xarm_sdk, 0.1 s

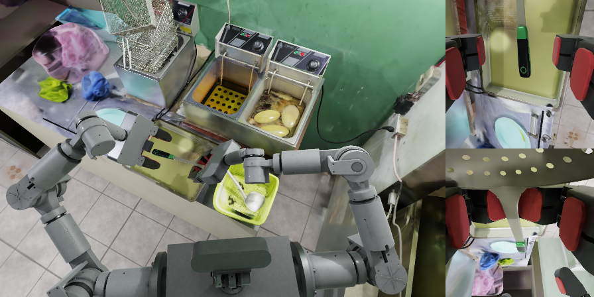R 471 123 147, 27 51 -82, -85 53 5, 2. L 516 259 259, 27 -21 -94, -80 49 -34, 106. Camera -14 12 1239, 47 -2 -88, -7 -100 -2
right.set_servo_cartesian([470.6, 122.9, 147.0, 176.8, 35.1, -123.7])
right.set_gripper_position(12)
left.set_servo_cartesian([515.9, 259.3, 258.8, -160.3, -2.3, -122.1])
left.set_gripper_position(850)

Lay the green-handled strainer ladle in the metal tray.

right.set_servo_cartesian([481.3, 157.0, 131.5, 177.4, 37.1, -124.4])
right.set_gripper_position(0)
left.set_servo_cartesian([524.8, 290.9, 267.0, -162.0, -3.5, -122.3])
left.set_gripper_position(849)
